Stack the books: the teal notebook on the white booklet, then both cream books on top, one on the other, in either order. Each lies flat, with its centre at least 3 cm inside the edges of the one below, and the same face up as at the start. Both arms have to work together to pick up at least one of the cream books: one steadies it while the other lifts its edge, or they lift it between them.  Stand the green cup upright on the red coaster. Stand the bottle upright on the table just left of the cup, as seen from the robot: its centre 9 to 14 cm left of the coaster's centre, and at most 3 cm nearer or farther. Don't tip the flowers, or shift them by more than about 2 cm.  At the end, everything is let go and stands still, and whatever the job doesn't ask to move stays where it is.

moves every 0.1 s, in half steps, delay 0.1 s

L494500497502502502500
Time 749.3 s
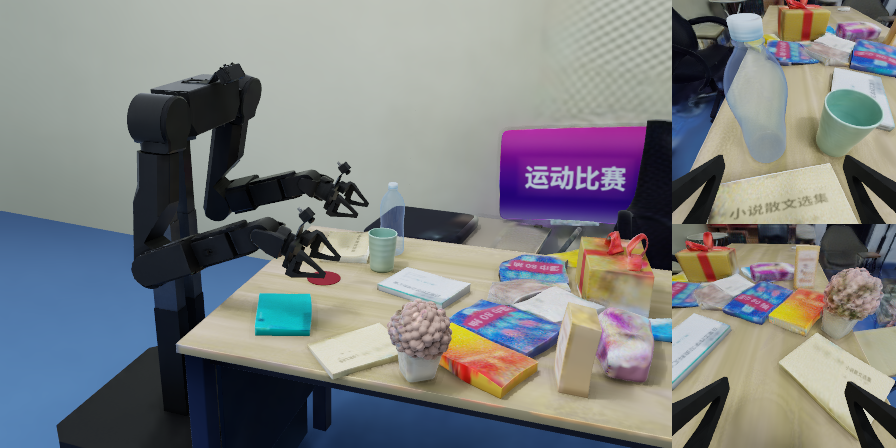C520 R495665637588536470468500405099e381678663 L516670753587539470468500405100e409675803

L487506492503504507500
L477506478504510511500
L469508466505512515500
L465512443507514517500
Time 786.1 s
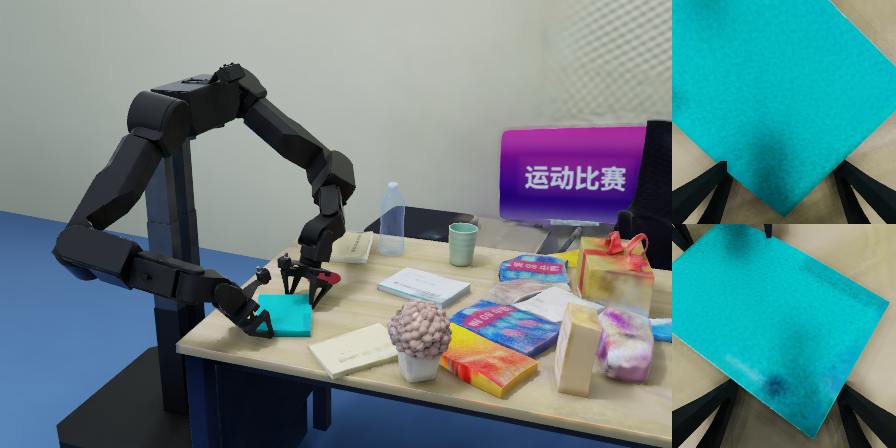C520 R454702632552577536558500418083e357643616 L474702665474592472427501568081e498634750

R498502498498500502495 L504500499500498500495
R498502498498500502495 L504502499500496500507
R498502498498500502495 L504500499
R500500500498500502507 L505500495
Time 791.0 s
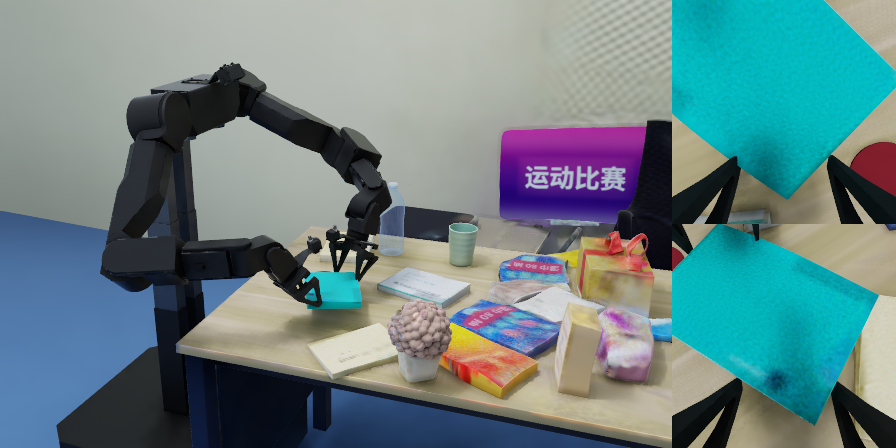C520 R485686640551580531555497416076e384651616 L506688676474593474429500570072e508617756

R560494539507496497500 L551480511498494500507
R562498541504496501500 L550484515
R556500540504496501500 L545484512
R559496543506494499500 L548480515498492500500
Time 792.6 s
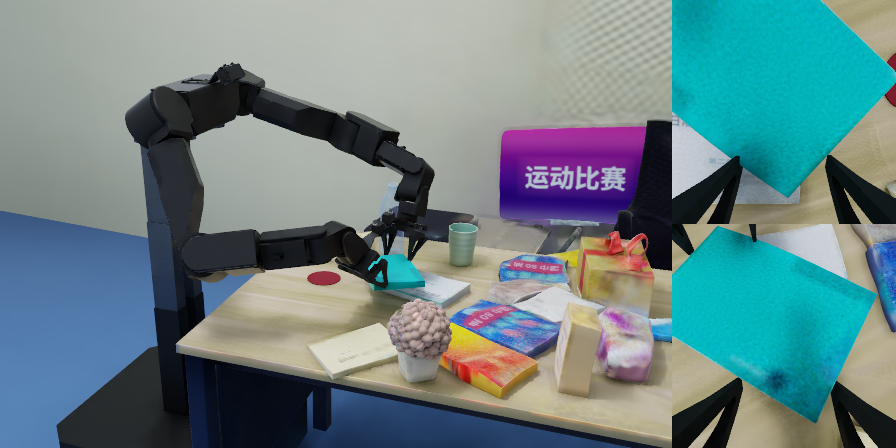C520 R524682659548578539565498424075e425651626 L540683697478592469419501559070e512606762

R561524570504486503500 L545508542500490498500e505478497
R551528566503488505500 L538512537503492496500
R531522552503492505500 L523510522
R525526545501494504500 L516514515500496500500
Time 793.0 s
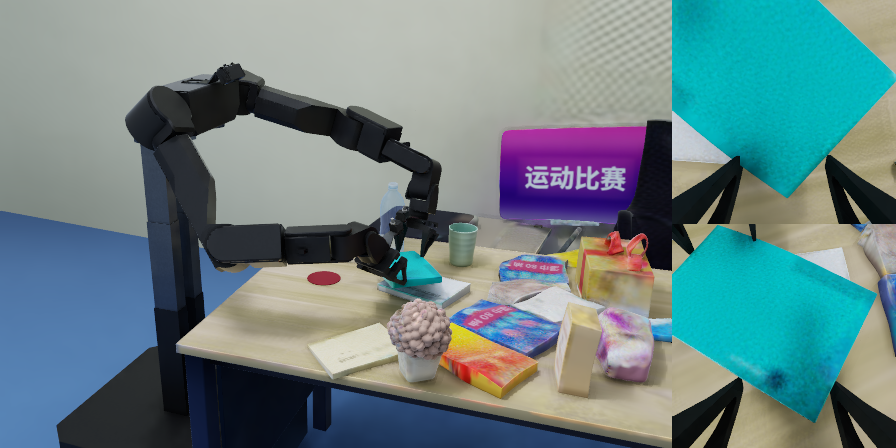C520 R533685666545578542569498428075e437648630 L547686706480593468416500554069e512603763

R522530538502492502500 L514518511498496500500
R519526540502492502500 L511518508
R511528532501494504500 L506524503
R503530527 L501524496502500498507
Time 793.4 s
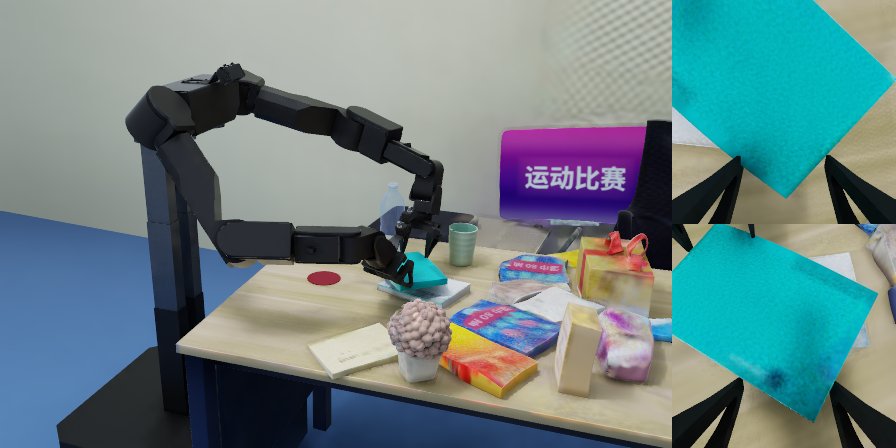C520 R537688669545578544571499430073e441646632 L550688709481592466414501552068e512604762

R502528523499496504507 L497524491
R502524521 L495520491
R502522523 L497518491
R502522521500496502507 L497518491
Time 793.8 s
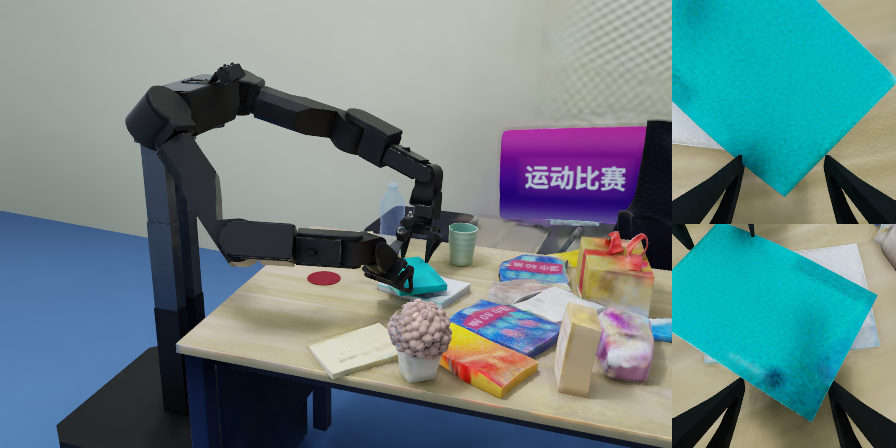C520 R537692669545578544571499430071e441646633 L550692709481592466414501551067e511605760

R501520518 L497518491
R499518520 L495516491
R500516520 L495512493502502500507
R500514520 L495510491
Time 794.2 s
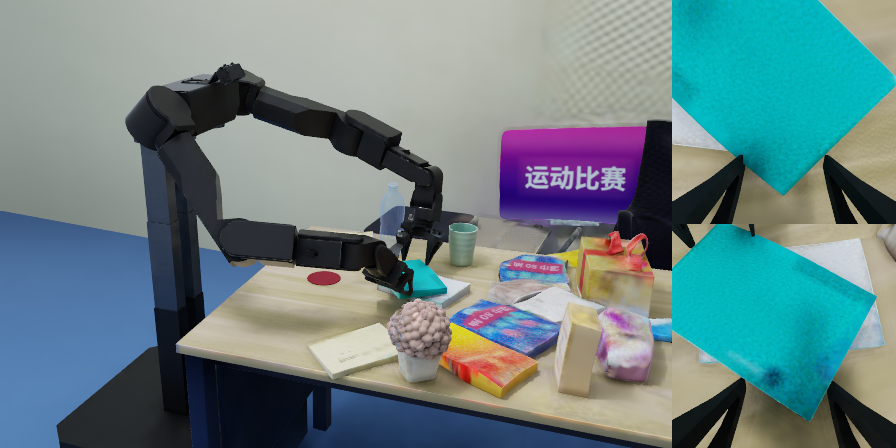C520 R537693669545578544571499430069e442646633 L550693709481592466414501551066e511606758

R499512520499496504507 L496508489
R499512520 L494506489
R500510520 L494506489
R500510522 L494506489
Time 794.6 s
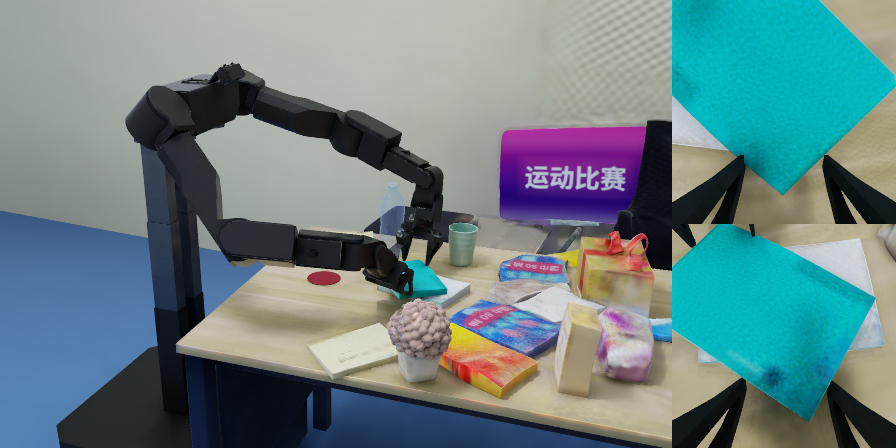C520 R537694669545578544572499430068e442646633 L551693709481592467414501551064e511606757

R498510522 L492504488
R498510522 L492504488
R499508520 L492504486
R501506518 L492504488
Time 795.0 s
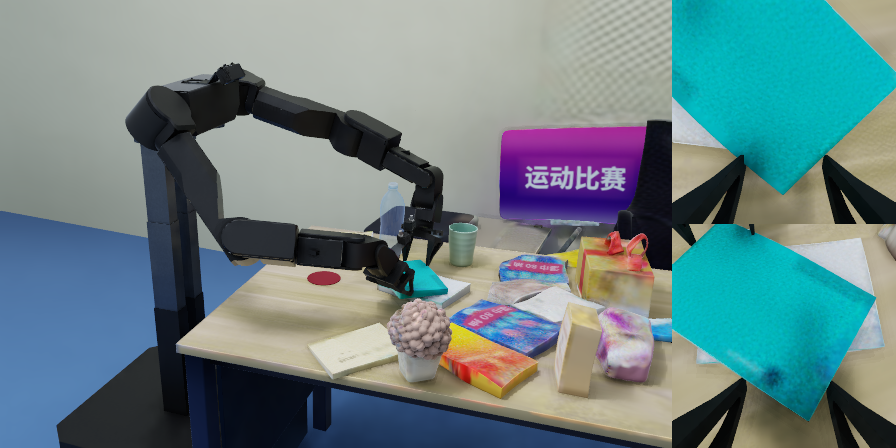C520 R537694669544578544572498430068e443646634 L551694710482593467414501551064e511606757

R499506518 L490504486
R499506518 L490504486
R499506518 L490504488
R499506518 L490504488
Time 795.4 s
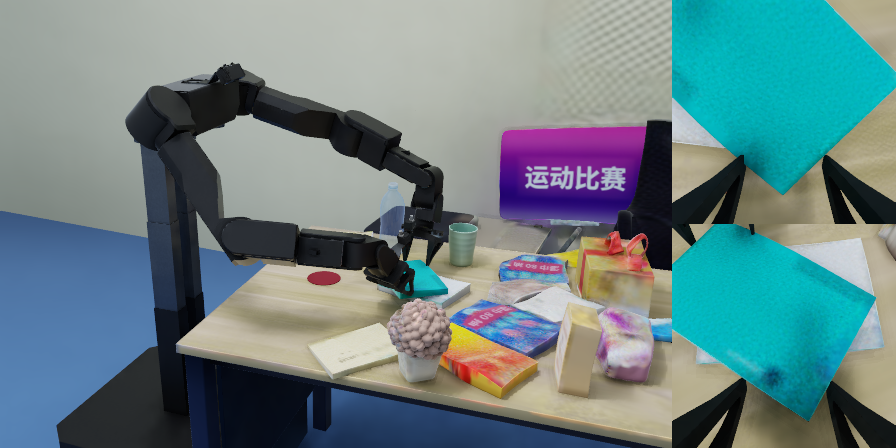C520 R538694669544578544572498430068e443645634 L551694710482593467414501551064e511606756

R499506518 L490504488
R499506518 L490504488
R499506518 L490504488
R499506520 L490504488
R499506518 L490504488
R498504514502498500514 L493502491498502500514
R498504510502498500505 L495500493498502500505
R494500497502500500511 L499498504500502502513
R493498484500500502506 L506494511500500502508
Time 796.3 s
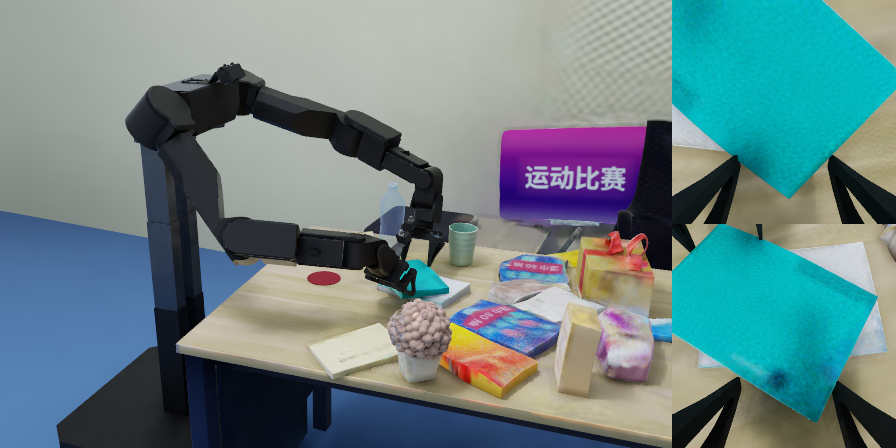C520 R538694670544578544572499431078e443645634 L551694709482593467414501552074e511606756

R490494476500500502517 L513486517502498498520
R491484470500502500512 L520480526502498498515
R492470464498504500511 L523462530500498498514
R492458462498504498505 L531450544505496497507
